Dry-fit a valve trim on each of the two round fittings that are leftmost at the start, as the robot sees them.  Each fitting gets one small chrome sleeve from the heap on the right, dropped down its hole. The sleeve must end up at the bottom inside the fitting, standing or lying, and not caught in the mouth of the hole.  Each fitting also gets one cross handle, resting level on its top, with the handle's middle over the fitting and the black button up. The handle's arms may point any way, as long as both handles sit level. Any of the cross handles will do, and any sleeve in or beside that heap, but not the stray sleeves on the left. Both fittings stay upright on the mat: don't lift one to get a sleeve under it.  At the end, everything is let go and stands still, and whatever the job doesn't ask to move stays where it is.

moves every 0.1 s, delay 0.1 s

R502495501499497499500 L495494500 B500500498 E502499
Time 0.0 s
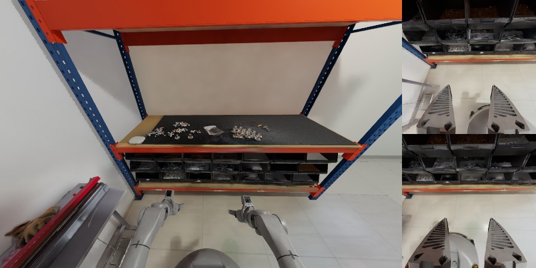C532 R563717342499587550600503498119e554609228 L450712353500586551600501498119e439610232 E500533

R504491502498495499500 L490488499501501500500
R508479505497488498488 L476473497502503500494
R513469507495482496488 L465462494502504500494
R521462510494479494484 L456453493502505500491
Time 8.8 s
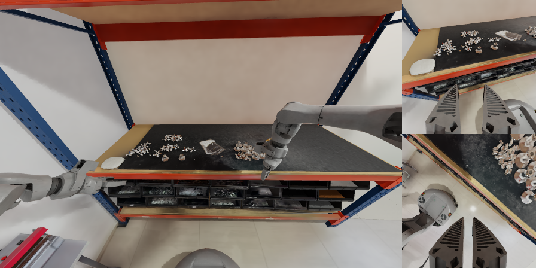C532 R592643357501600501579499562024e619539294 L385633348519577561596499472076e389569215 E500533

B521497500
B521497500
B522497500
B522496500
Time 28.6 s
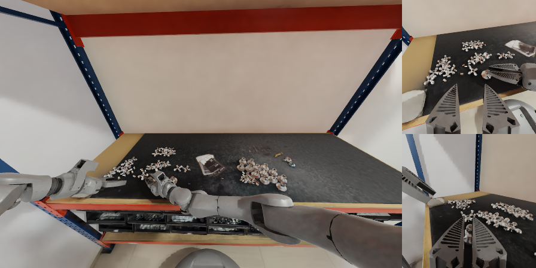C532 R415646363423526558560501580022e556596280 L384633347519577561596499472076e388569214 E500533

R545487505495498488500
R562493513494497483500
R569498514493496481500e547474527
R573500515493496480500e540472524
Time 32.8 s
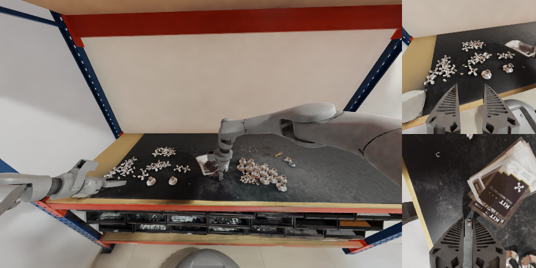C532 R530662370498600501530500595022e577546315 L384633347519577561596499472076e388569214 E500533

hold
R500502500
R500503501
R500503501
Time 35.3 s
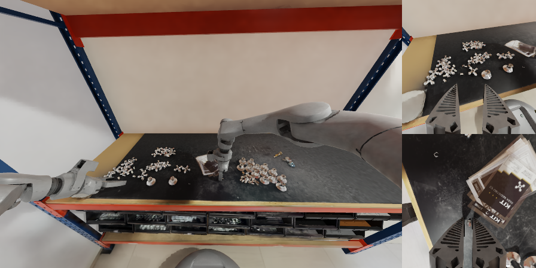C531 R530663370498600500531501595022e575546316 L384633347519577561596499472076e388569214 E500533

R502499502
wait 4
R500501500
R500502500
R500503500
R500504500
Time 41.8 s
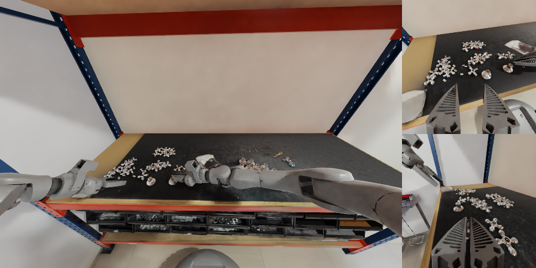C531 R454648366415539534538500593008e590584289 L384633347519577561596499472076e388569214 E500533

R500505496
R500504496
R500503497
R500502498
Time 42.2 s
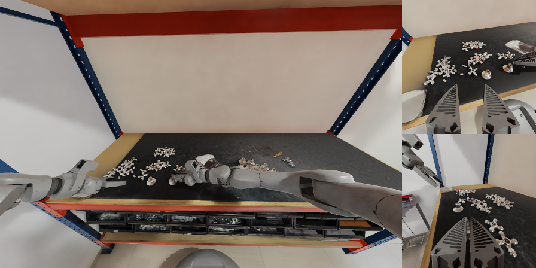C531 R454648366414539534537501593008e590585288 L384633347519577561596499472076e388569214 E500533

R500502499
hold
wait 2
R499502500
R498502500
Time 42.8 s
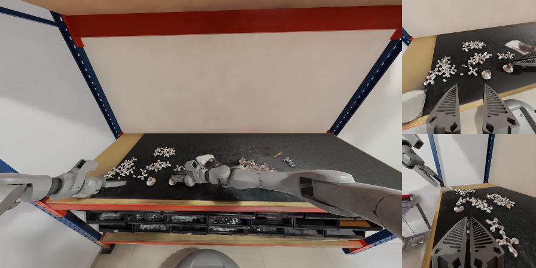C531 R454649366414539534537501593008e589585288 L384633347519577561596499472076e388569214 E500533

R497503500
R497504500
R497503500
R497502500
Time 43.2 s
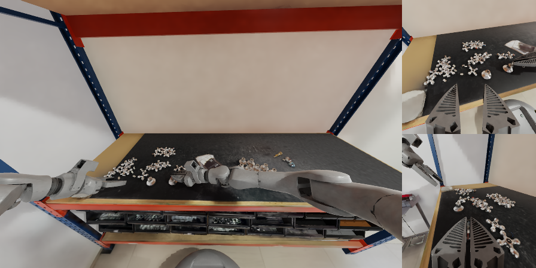C531 R453650366415540534537501593008e588585289 L384633347519577561596499472076e388569214 E500533

R497502500
R496502500
R497501500
R497501500
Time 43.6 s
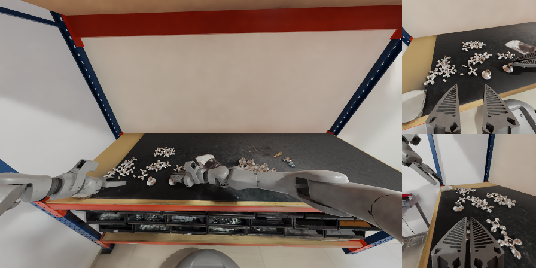C531 R452651366415540534537501593008e587586289 L384633347519577561596499472076e388569214 E500533

R497501500
R497500500
R497500500
R497501500
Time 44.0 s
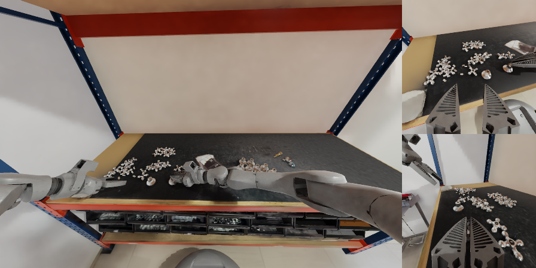C531 R451651366415540534537501593008e586586289 L384633347519577561596499472076e388569214 E500533

R497501500
R498501500
R497501500
R497501500
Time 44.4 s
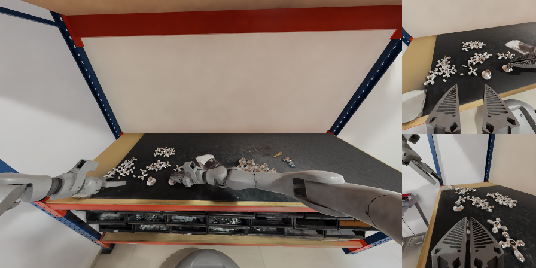C531 R451652367415540534537501593008e585587289 L384633347519577561596499472076e388569214 E500533

R497500500501500503500
R497500500502500504500
R498501500501500503500
R499500500501500504500
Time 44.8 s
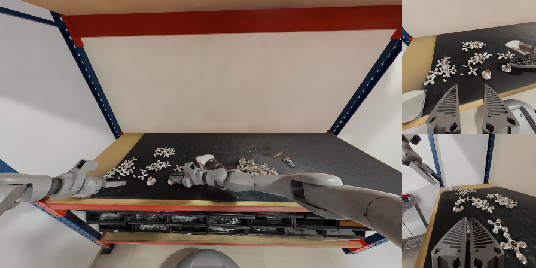C531 R450652367414537534537501593008e584588287 L384633347519577561596499472076e388569214 E500533

R500499500502500506500
R500500500503500507500
R500500500503500508500
R500500500501501505500
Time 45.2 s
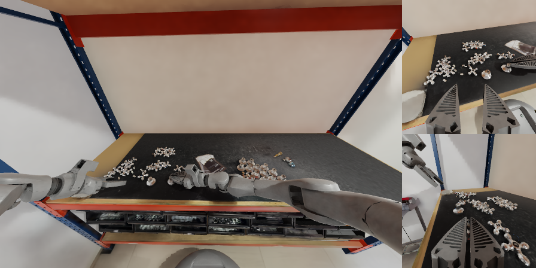C531 R450653367411529535537500593008e582591285 L384633347519577561596499472076e388569214 E500533

hold
hold
hold
hold
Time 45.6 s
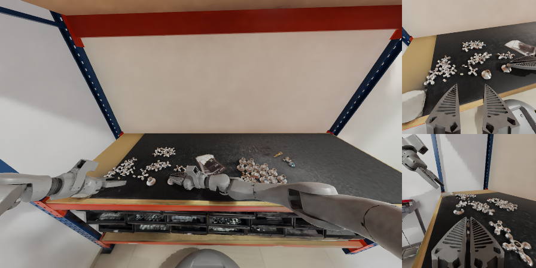C531 R450653366410526535537501593008e581592283 L384633347519577561596499472076e388569214 E500533

hold
R500500501500500500515
R500500501500500500515
R500500501500500500510
hold
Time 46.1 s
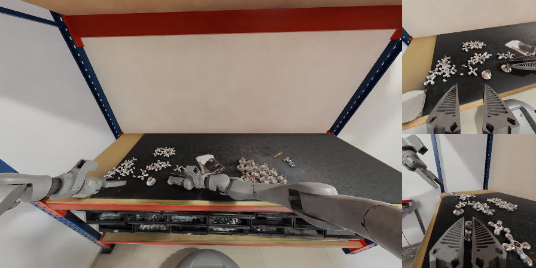C531 R450652366410526536537501593021e581593283 L384633347519577561596499472076e388569214 E500533

hold
hold
hold
R501496500 L505501503500502500500
R502492499 L510502507500504500500
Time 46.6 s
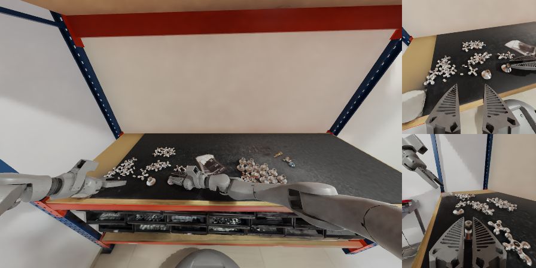C531 R450652366410526535537501593022e582592283 L384633348519577561596499471076e387569215 E500533

R505482501 L521503515500508500500
R508475501 L530504522501511500500
R526474509499503498500 L536503527501513500500
R543476517498505496500 L539502529501514500500
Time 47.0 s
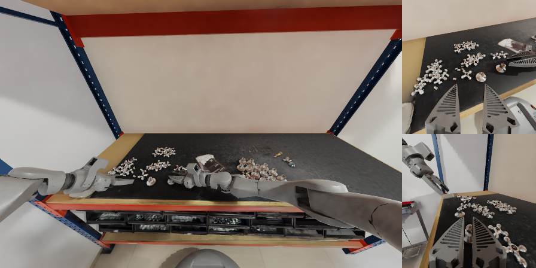C531 R452646365410527535537501593022e588589284 L394636353527577558592498460076e385568221 E500533

R558482525498506495500 L538500531502514500500
R565487528498507494500e538481490 L538500531502515500500
R567490528497508494500e535482488 L538500531502515500500
R566496521495507494500 L537499533502514500500
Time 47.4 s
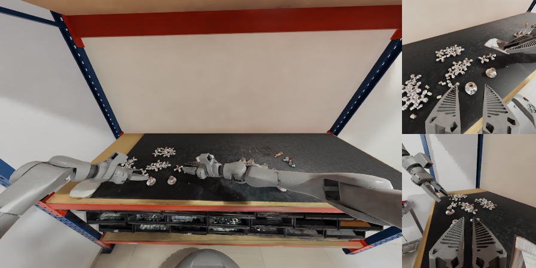C531 R474638375416534542545501589022e603581282 L412639363539576551581498442076e383566234 E500533

R566494522496507494500 L537498534502514500500
R566487528497508494500 L536496535503514500500
R566489526497507494500 L535494536503514500500
R565488526497507494500e519483490 L535494536503514500500
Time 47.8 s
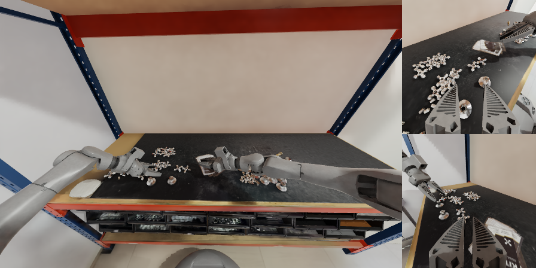C531 R503635384425544548555502584022e615572278 L432643374551576540565497425076e384565254 E500533

R565488526497508494500e516485490 L534496537503513500500
R564495520495507494500 L535500536503513499500
R560496519496506494500 L528509530503507499500
R557489524498507495500 L521516524503502499500
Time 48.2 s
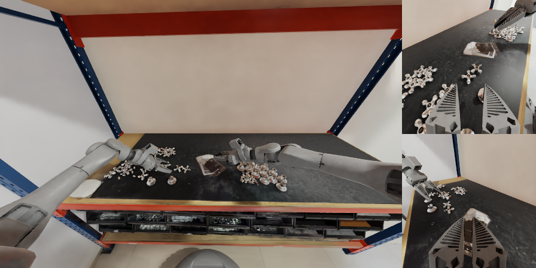C531 R526632391432552552562501578022e620566275 L444646384556576533553498415076e388566269 E500533

R539492516498505497500 L514518512e507504512
R525493511499503498500 L508512507e503499508
R511495505 L500503505
R504497502 L500500502
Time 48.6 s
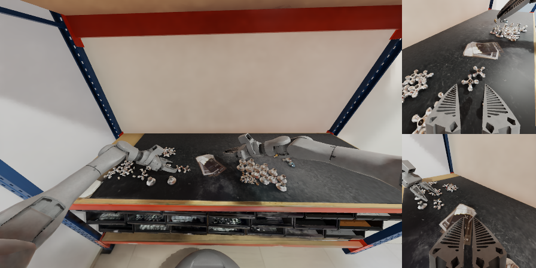C531 R540630397438556555566500575022e622562274 L449652388557575534552499415076e391568274 E500533

R500498500
R499498500
R499498500
R499498500
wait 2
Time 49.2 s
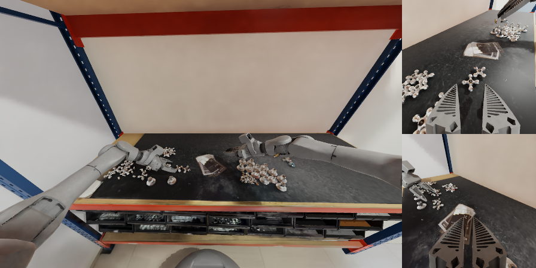C531 R540629397438556555567500574022e623561274 L449652388557575534552499415076e391568274 E500533

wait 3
L503504502
L506507504500499500500
L506509505
L505509503
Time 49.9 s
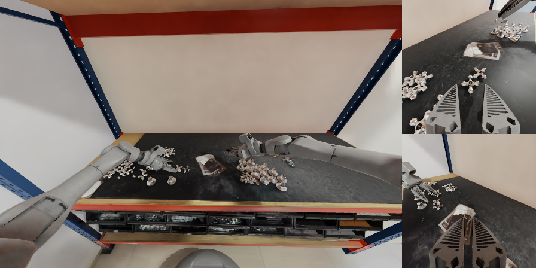C531 R540629397438556555567500574022e623561274 L451654389557575534553499415076e392569275 E500533

L504508503500499500500
L504507503
L504507502
L503506502500499500500
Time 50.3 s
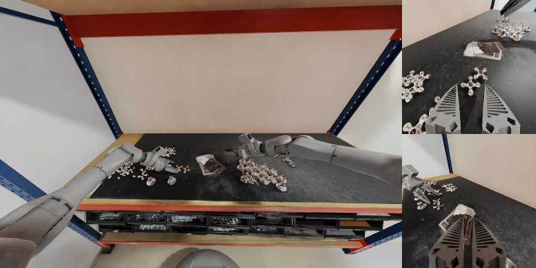C531 R540629397438556555567500574022e623561274 L452656390557574535553499415076e394570276 E500533

L502505503
L502506502
L502506501
L502504502
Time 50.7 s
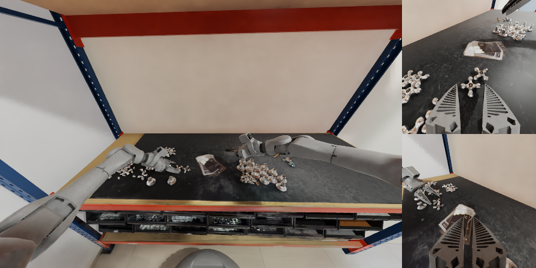C531 R540629397438556555567500574022e623561274 L453658391557574535554499416076e395571277 E500533

L502504502
L502504502
L501503501
L501503501
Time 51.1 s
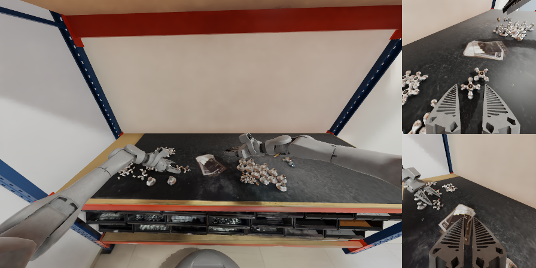C531 R540629397438556555567500574022e623561274 L454659392557574535554499416076e395572278 E500533

L501504501
L501504502
L501504502
L501503502
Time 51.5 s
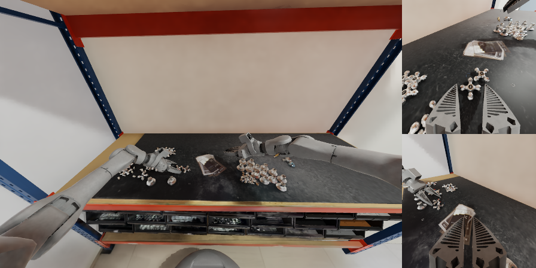C531 R540629397438556555567500574022e623561274 L455660392557574535554499416076e396572278 E500533

L501503501
L501503501
L501504501
L501504501
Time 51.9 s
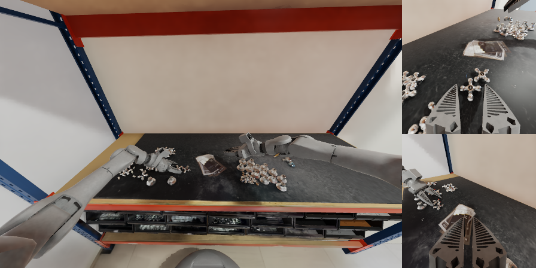C531 R540629397438556555567500574022e623561274 L456660392557574535554499416076e397572279 E500533

L500503501
L500502501
hold
hold
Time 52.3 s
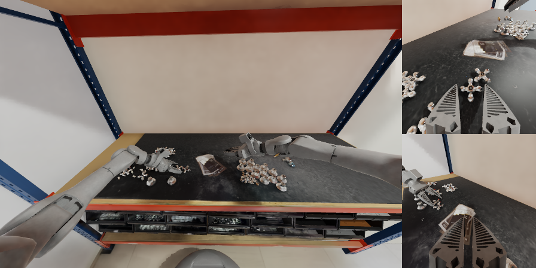C531 R540629397438556555567500574022e623561274 L456661393557574536554499416076e397572279 E500533

L499502500
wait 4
L500500500500500500484
L500500500500500500484
L500500500500500500493
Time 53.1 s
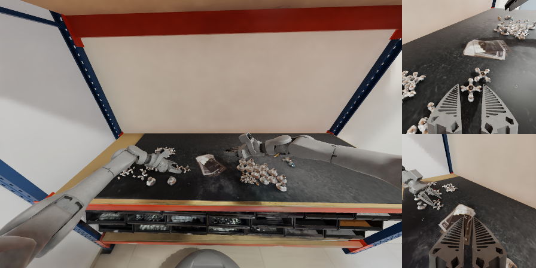C531 R540629397438556555567500574022e623561274 L456661393557574536554499416064e397573279 E500533

hold
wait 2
L500495499500500500506
L500489498
L499475497
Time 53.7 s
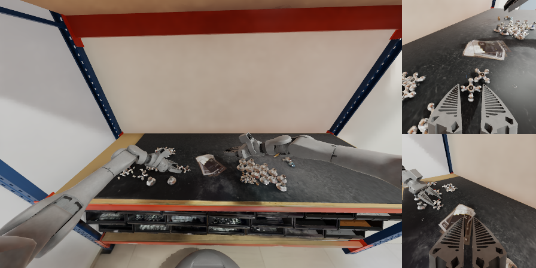C531 R540629397438556555567500574022e623561274 L456660393557574536554499416064e396572278 E500533

L499464495
L489459488499498500500
L479460482
L460480471499495501500
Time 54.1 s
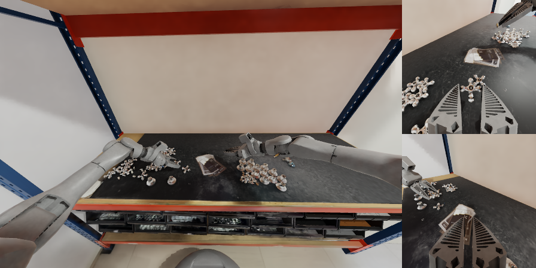C531 R540629397438556555567500574022e623561274 L454644390557574537555499417064e391568273 E500533

L445495465499493501500
L439509456497492501500
L440510457498493501500
L445515457497493501500
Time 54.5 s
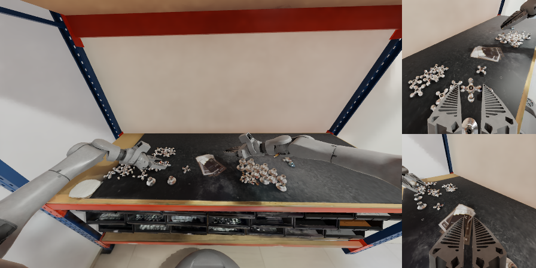C531 R540629397438556555567500574022e623561274 L431638380553573543564500423064e383561257 E500533

L448516458497493500500
L469522471497496500500
L490528483
L498518495
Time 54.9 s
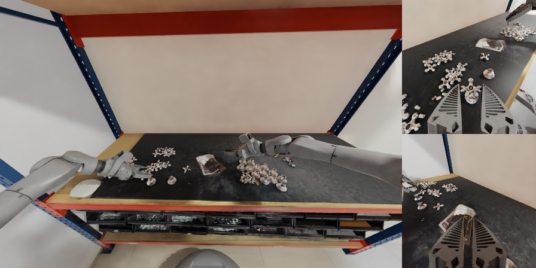C531 R540629397438556555567500574022e623561274 L415643368549575545569499428064e380558245 E500533

L498510500
L499504501
hold
hold
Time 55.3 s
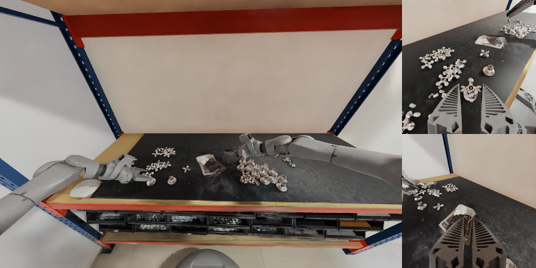C531 R540629397438556555567500574022e623561274 L414647367549575545569499428064e380560245 E500533

hold
L500501501
L500503501
L500504501
L500503501
L500503501
L500503500
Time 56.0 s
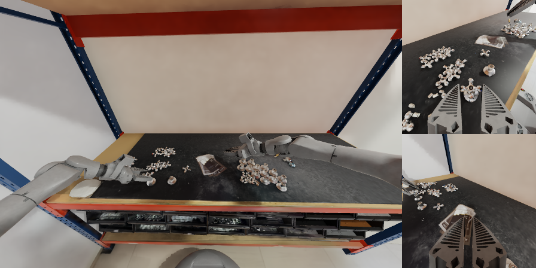C531 R540629397438556555567500574022e623561274 L414648368549575545569499428064e381560245 E500533

L500503500
L500503500
L500503500
L500503500
